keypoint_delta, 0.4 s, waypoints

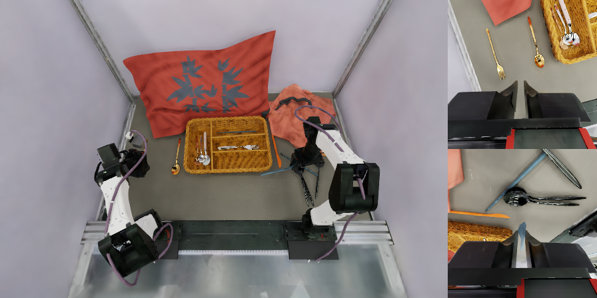R 269 875 416, 0 100 1, 24 1 -97, 14. L -355 825 402, 19 71 68, 96 -1 -26, 15. Camera 963, -3 86 50, 100 4 0

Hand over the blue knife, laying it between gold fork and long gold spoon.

R499473493503500480497498508 L499500501506500497498500499
